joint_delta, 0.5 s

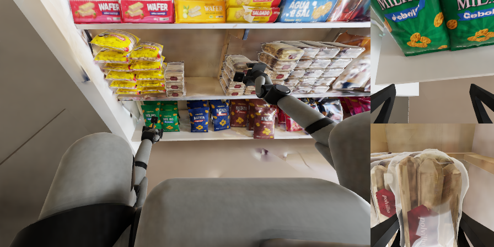R joints -23 52 -15 -110 -36 15 -9, 693 -273 190, 99 12 -1, 1 0 100, 50. L joints 5 16 0 -96 0 40 0, 590 290 -206, 73 15 -66, -2 -97 -24, 89. Torso joints 478. Base. Camera 63 59 415, 70 0 -72, 0 -100 0

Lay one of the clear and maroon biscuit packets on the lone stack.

R459454435446453606453494
